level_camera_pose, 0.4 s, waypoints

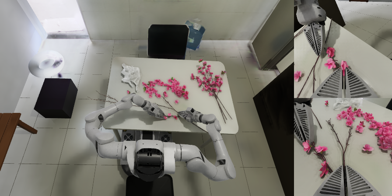R 317 1343 601, -51 72 48, 60 -10 79, 4. L 176 1335 566, 72 68 -14, -52 38 -76, 5. Camera 1367, 2 87 49, 100 -2 0
R579836400449572548560490579004 L544834392572568486448538424005

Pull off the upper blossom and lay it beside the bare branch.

R579836400449572548561490579000 L541833388571568485448538424000
